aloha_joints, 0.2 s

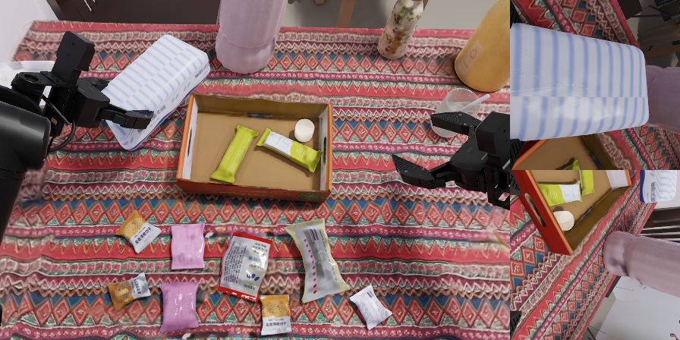R joints -4 -45 -8 -113 -21 44 46, 552 -294 160, 64 54 -55, 69 -71 11, 108. L joints -50 37 -28 -87 15 68 -44, 640 237 137, 50 -39 -77, -62 -79 0, 90. Camera 151 5 877, 42 -1 -91, 0 -100 1
[-0.866, 0.653, -0.481, -1.519, 0.258, 1.189, -0.774, 0.84, -0.075, -0.791, -0.132, -1.974, -0.369, 0.765, 0.803, 1.00]

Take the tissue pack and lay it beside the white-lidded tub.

[-0.857, 0.597, -0.409, -1.488, 0.243, 1.255, -0.669, 0.47, -0.004, -0.728, -0.211, -1.954, -0.368, 0.728, 0.728, 1.00]
